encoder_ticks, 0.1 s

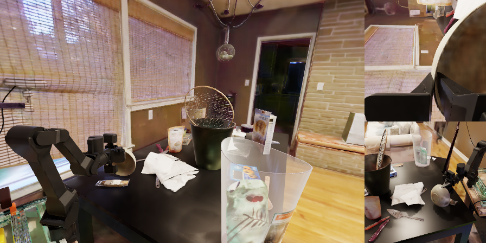R joints 35 75 16 53 0 89, 302 212 169, 82 57 -8, -6 -6 -100, 3. Camera -82 -591 516, 71 67 -23, 69 -72 3
2447,2896,2232,2657,2053,3065,3

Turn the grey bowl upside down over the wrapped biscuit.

2448,2931,2216,2709,2050,3069,0
